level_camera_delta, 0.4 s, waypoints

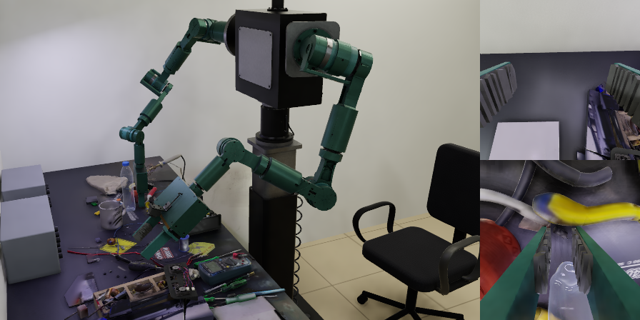R -425 881 1879, -3 100 -1, 29 0 -96, 18. L -221 557 969, -70 65 -31, -40 1 92, 80. Base. Camera 900, 0 34 94, 100 0 0

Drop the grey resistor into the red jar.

R499500502500500500482 L500500500
